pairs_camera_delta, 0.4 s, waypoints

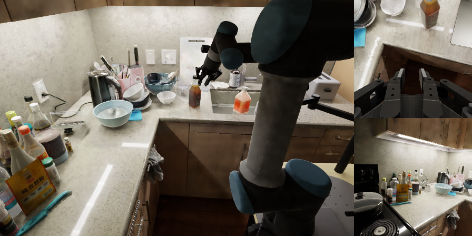R 131 -177 1015, -23 59 78, 96 4 26, 26. Camera 808, 0 -85 -52

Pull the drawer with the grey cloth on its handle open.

position x=-111 y=+100 z=-62 rotation rx=-1.3 ry=+1.8 rz=+11.2 grip=-1
